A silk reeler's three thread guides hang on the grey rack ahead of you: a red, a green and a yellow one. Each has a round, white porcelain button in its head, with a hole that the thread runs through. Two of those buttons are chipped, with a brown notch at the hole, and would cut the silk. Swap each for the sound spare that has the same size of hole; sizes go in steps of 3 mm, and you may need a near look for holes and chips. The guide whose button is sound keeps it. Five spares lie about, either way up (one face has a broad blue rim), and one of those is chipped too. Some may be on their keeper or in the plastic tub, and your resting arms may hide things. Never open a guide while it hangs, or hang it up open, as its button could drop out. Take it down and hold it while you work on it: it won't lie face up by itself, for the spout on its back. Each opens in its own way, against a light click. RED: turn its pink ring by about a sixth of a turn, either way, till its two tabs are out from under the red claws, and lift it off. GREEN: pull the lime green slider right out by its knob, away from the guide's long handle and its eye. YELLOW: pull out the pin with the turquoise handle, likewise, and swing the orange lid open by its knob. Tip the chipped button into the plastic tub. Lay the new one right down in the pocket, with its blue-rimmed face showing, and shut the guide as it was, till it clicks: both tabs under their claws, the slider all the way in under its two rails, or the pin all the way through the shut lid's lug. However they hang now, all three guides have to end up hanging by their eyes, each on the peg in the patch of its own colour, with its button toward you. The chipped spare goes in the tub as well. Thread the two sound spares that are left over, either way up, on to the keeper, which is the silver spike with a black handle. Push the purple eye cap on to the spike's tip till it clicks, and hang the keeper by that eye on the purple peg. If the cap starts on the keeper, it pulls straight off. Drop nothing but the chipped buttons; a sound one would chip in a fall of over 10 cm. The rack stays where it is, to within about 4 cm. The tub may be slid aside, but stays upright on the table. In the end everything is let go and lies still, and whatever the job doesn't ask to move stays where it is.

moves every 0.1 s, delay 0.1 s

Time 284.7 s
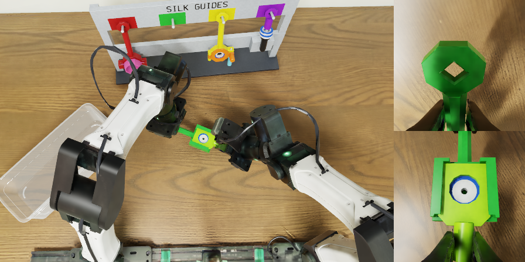C572 R512705311436571529540498592015 L484708323512599497539498592014

R469469505506492511490 L555494468487507477490
R470470504506492511490 L555494468487507476490
R471470504506492511490 L555494468487506476490
R481481504504495508490 L540497477490504482490
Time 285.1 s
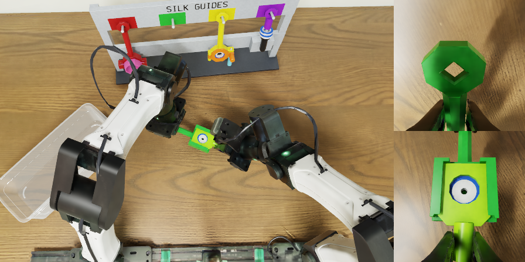C572 R512706311436571529540498592015 L483708323512599497540498592014

R491491504501498504490 L525499485493501488490
R494495503500499502490 L520499488494500490490
R498499502500500501490 L515500491495500492490
R497498502 L515500491495500492490
R497498502 L515500491495500492490
R497498502 L515500491495500492490
R497498502 L515500491495500492490
R497498502 L515500491495500492490
R497498502 L515500491495500492490
R497498502 L515500491495500492490
R497498502 L515500491495500492490
R497498502500500501521 L516500491495500492490
R497498502500500501521 L515500491495500492490
R497498502500500501516 L514500491495500493490
R496497501 L512501494496499494490
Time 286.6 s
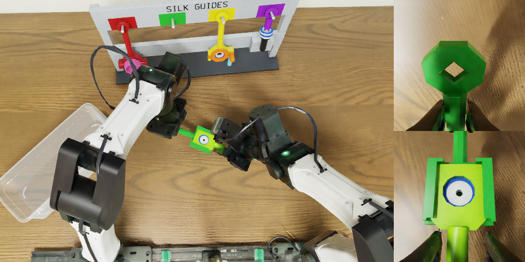C572 R512706311437572530541498591035 L484708322514599496540498592014

R496497501 L512501494497499494490
R496497501 L512500494497499494490
R499491499 L512501494496499494490
R503486497 L512501494496499494490
R509478494 L512501494497499494490
R513470493503499503500 L509501496497499495490
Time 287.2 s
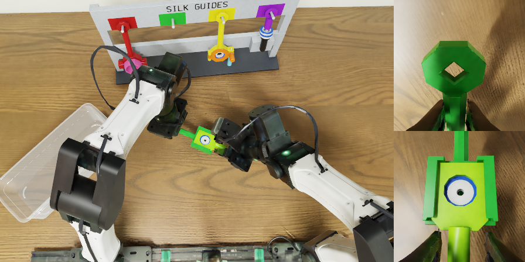C572 R513706310438573528541500591035 L486707321517598494540499592014

R511469496505499503500 L502498503503502502490
R506473499506498504500 L496495509508505508490
R504482500504498503500 L491483523520513518490
R504491499502498502500 L485471539531520525490
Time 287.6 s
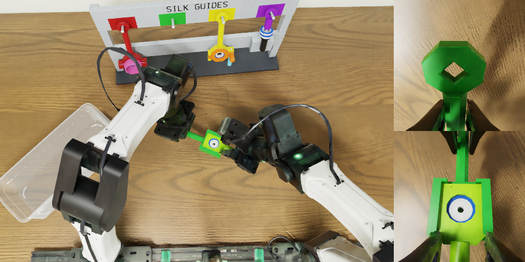C572 R516699308437572530542498591035 L492706319521597492544498590014

R503493499 L480457553542526532490
R503494500 L476449561548529536490
R503494500 L473444563550530539490
R504494500 L469442562551529542490
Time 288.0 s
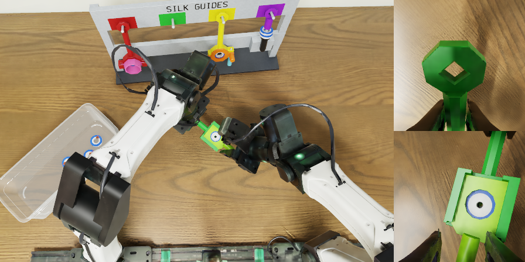C572 R516698308437571530541498591035 L495695333506595531572474565014

R502494499 L464443557549527545490
R501496500 L460448548546524548490
L458457543539519547490
L458464538534514545490
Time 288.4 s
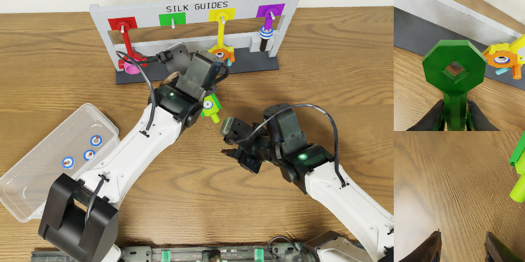C572 R517697308436570530540497592035 L496680349503568573591468526014

L459480536523507537490
L457493537513500530490
L460502532506495523490
L468510527502493517490
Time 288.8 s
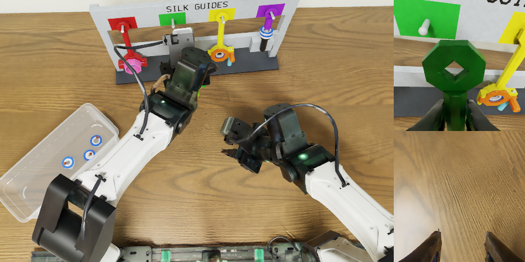C572 R517697308435570530540497592035 L492674361502547588599490503014

L475504520503492512490
L477492517505491508490
L476488514505491506490
L475490513505490506490
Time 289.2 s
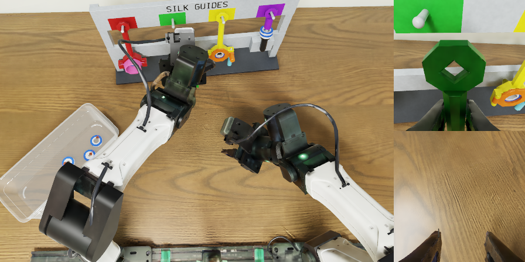C572 R517697308436570530540497592035 L491677362502548587600495501013

L475492512505490506490
L474492512505490506490
L476494510504490506490
L481496507503491505490
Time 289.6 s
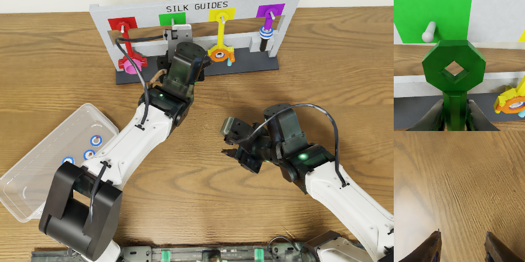C572 R517697308436570530540497592035 L488676365499546589600497503013

L488497504502493504490
L492497502501495502490
L495498501501497501490
L497500500
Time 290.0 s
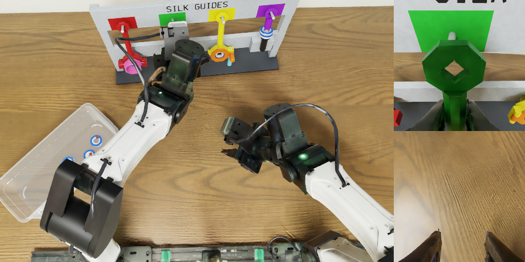C572 R517697308436570530540497592035 L486675366493545589600499508013

hold
hold
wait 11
L500503503
L500504506
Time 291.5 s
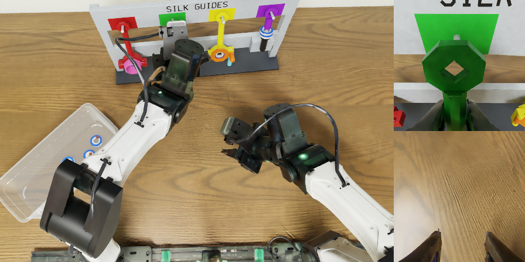C572 R517697308436570530540497592035 L485674366492544589600500509013

L500504508
L501504510
L502499508
L503493507
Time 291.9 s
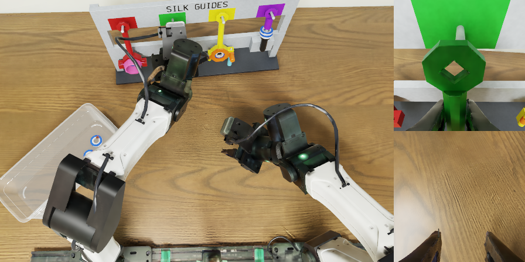C572 R517697308436570530540497592035 L484678368491546588600500510014

L503491505
L503491505
L502492507
L502493509
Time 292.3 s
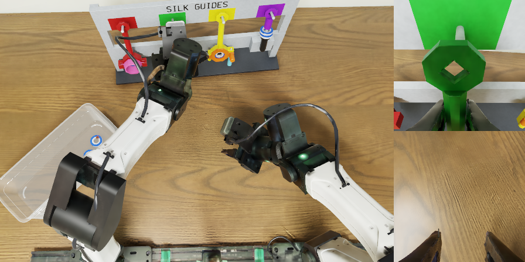C572 R517697308436570530540497592035 L485677368492546589600500510014

L502495507
L502497505
L501498503
L501498503
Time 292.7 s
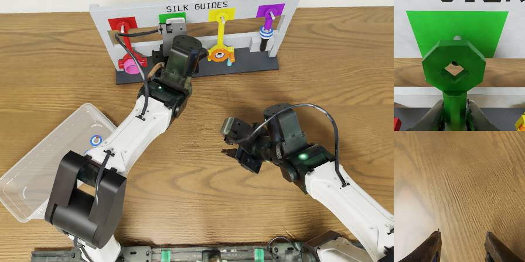C572 R517697308436570530540497592035 L485677369492545589600500509014

L501498503
L501498503
L500498502
L500498501
hold
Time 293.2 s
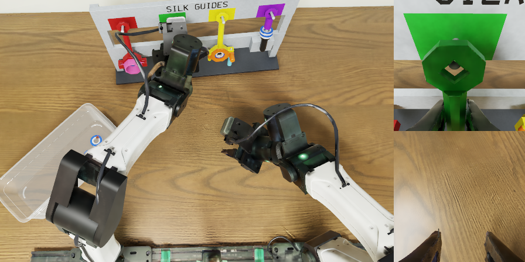C572 R517697308436570530540497592035 L485676370492545589600499509014

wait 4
L500501503
L500501505
L499502508
L499503509501500501490
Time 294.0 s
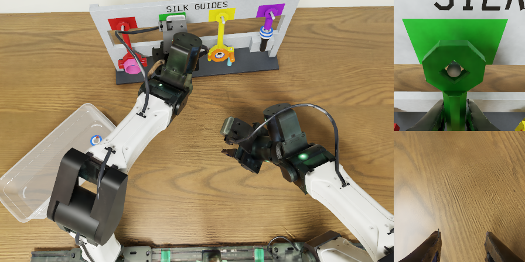C572 R517697308436570530540497592035 L485676372492545589600500510014

L499503510502500501490
L499504510503500501490
L499504509
L498504508503500501490
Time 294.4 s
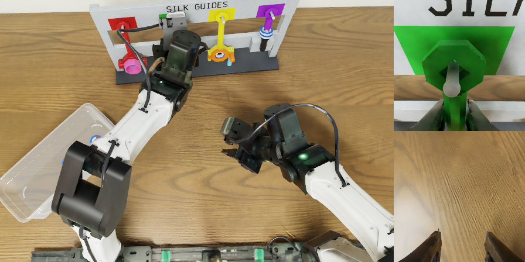C572 R517697308436570530540497592035 L485677375491542590600500510014

L499502504
L499502501
L500502499
L500502498
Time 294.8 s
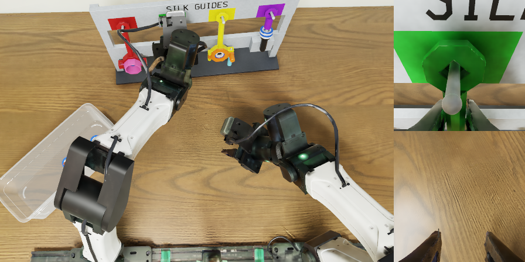C572 R517697308436570530540497592035 L484678377491540591600500510014

L500502498
L500502498
L500502498
L500502498
L500502498
L500502498
L500502498
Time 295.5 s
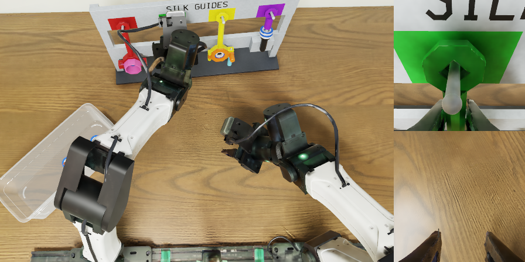C572 R517697308436570530540497592035 L484678377491539592600500510014

L500502498
L500502498
L500502498
hold
hold
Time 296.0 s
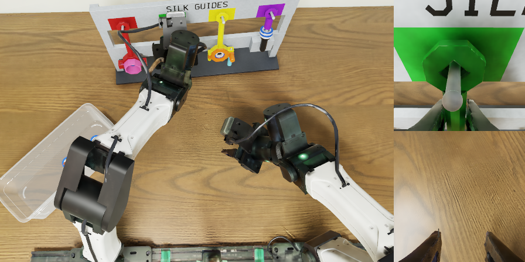C572 R517697308436570530540497592035 L484678377491540591600500509014

L500500499499500500527
L500499500500500500527
L500499500500500500520
hold
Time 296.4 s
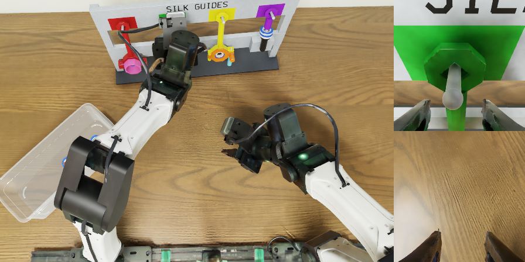C572 R517697308436570530540497592035 L484678377491540591600500509039

hold
hold
L502495489
L505491478
L505483464500500499500
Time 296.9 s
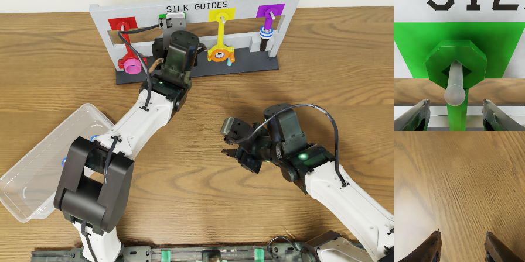C572 R517697308436570530540497592035 L484679374491541591600502510039

L508475456
L505477464
L502484474
L499496486
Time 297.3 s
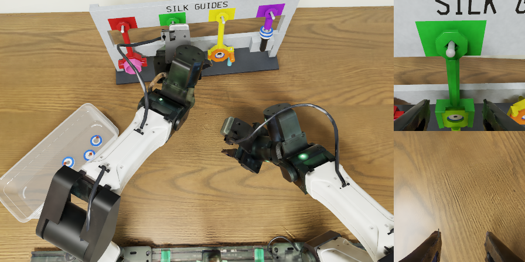C572 R517697308436570530540497592035 L486670362492539592600500508039

L499503492
L500503496
L500501497
L500500498
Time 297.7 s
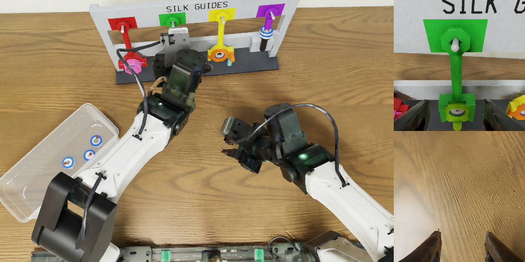C572 R517697308436570530540497592035 L486671361491540591600500509039

hold
hold
hold
hold
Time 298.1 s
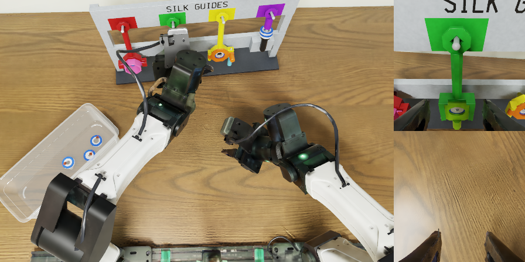C572 R517697308436570530540497592035 L486671361491540591600500510039

hold
hold
hold
hold
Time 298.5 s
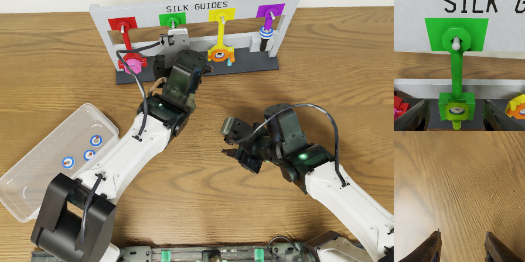C572 R517697308436570530540497592035 L486671361491540591600500510039

hold
hold
hold
hold
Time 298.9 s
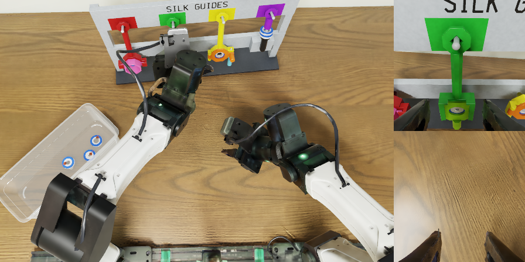C572 R517697308436570530540497592035 L486671361491540591600500510039

hold
hold
hold
hold
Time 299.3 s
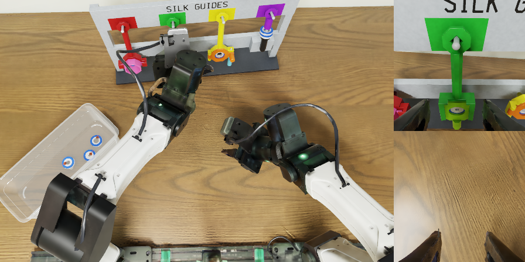C572 R517697308436570530540497592035 L486671361491540591600500510039

done
